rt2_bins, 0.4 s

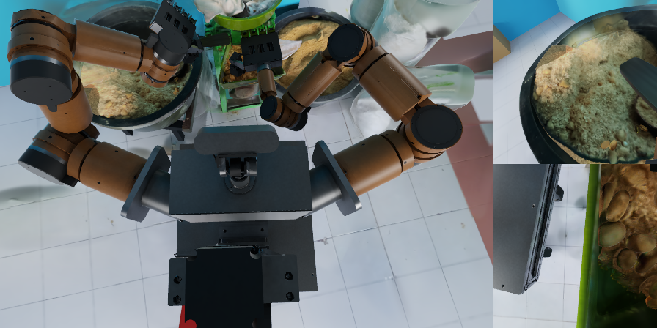R 421 -30 613, -3 15 -99, -85 51 10, 22, tips -97 -80 142, -87 -101 141, -62 -116 139, -37 -90 42, -19 -109 34. L 460 235 670, -10 49 -87, 94 34 8, 24, tips -94 78 145, -99 116 142, -61 115 140, -37 91 42, -18 109 36. Camera -221 -20 1591, 25 0 -97, -3 -100 -1

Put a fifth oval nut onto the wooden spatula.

0 129 126 127 128 128 128 220 128 128 128 128 128 128 128 128 128 128 128 128 128 128 128 128 128 128 128 128 128 216 128 128 128 128 128 128 128 128 128 128 128 128 128 128 128
